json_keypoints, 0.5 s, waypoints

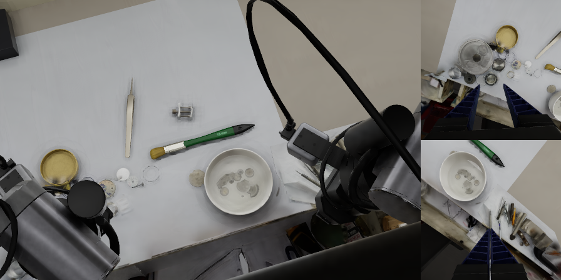R 270 -201 47, 19 16 -97, 63 -78 -1, 4. L 310 173 59, 24 11 -97, 42 -91 0, 56. Camera 140 23 884, 29 -9 -95, -29 -96 0
{"right": {"points": [247.5, -220.0, 163.6, 262.8, -191.1, 47.5, 278.2, -210.0, 47.4]}, "left": {"points": [281.3, 159.8, 175.0, 325.5, 138.5, 59.2, 293.5, 206.9, 59.0]}}

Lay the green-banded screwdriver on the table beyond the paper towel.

{"right": {"points": [250.7, -218.9, 170.0, 268.8, -191.2, 54.2, 281.4, -206.8, 54.2]}, "left": {"points": [281.4, 160.0, 175.0, 325.7, 138.2, 59.1, 293.3, 207.5, 58.9]}}
